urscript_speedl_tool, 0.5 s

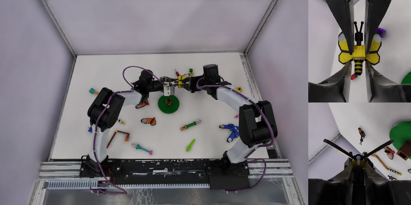R 128 825 567, -48 65 59, 5 69 -72, 17. L 93 834 576, 97 13 21, 6 70 -72, 22. Camera 968, -3 88 48, 100 3 0

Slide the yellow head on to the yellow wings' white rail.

speedl(in_tool([0.040, 0.028, -0.015, -0.22, -0.01, 0.07]), a=5) # right
rq_move(255) # right
speedl(in_tool([0.003, 0.004, -0.047, 0.00, 0.00, 0.00]), a=5) # left
rq_move(189) # left
